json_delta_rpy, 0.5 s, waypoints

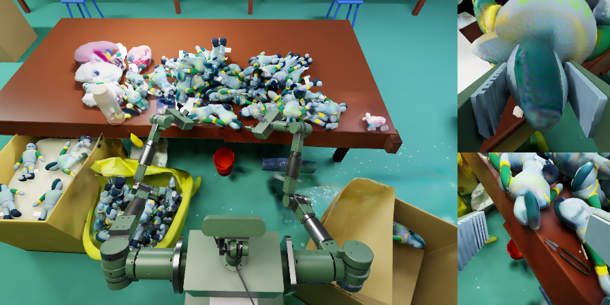R 714 -95 400, 60 58 -55, 77 -61 19, 84. L 807 239 327, 59 -50 -63, -65 -76 -1, 43. Camera -156 -5 1384, 57 3 -82, 2 -100 -2

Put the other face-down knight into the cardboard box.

{"right": {"position": {"x": 16.2, "y": 30.2, "z": -36.5}, "rotation": {"roll": -1.9, "pitch": -4.8, "yaw": 8.3}, "grip": 0.98}, "left": {"position": {"x": -13.8, "y": 3.4, "z": -20.2}, "rotation": {"roll": -1.3, "pitch": -14.8, "yaw": 0.3}, "grip": 0.00}}
